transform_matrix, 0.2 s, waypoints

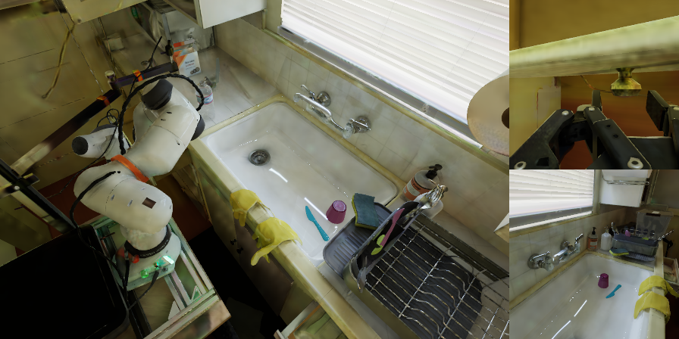R 45 648 27, 34 55 -76, 2 -82 -57, 49. Camera 60 -463 1006, 36 50 -79, 81 -59 0
matrix: 0.939 0.024 0.343 0.045 -0.179 -0.818 0.546 0.648 0.293 -0.574 -0.764 0.027; gripper: 0.049

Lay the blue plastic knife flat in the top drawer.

matrix: 0.939 0.022 0.343 0.048 -0.179 -0.819 0.544 0.649 0.293 -0.573 -0.765 0.027
